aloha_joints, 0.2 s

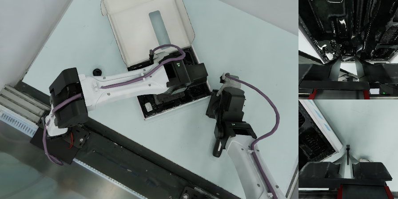R joints 22 99 52 -10 4 6, 350 -166 18, 53 15 -83, 28 -96 1, 13. L joints -45 124 105 -73 -9 -91, 285 8 72, 10 12 -99, 72 -70 -1, 46. Camera 148 3 757, 14 8 -99, 46 -89 0
[-0.788, 2.163, 1.840, -1.269, -0.157, -1.585, 0.53, 0.391, 1.723, 0.910, -0.177, 0.071, 0.103, 0.15]

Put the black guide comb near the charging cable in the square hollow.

[-0.789, 2.162, 1.846, -1.278, -0.158, -1.594, 0.66, 0.388, 1.735, 0.905, -0.177, 0.076, 0.096, 0.00]
